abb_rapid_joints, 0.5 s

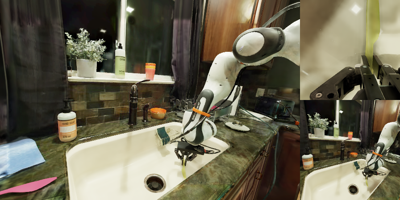R joints 10 49 -4 -123 6 174 46, 524 45 -203, 2 -2 -100, 71 71 0, 15. Camera 100 608 309, 82 -54 -19, -53 -84 7
MoveAbsJ [10.2,48.8,-3.7,-122.6,6.2,173.7,46.1], vmax, fine, tool0;
g_MoveTo 14.7;

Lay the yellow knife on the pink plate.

MoveAbsJ [10.5,48.0,-4.1,-123.1,6.3,173.2,46.4], vmax, fine, tool0;
g_MoveTo 0.0;
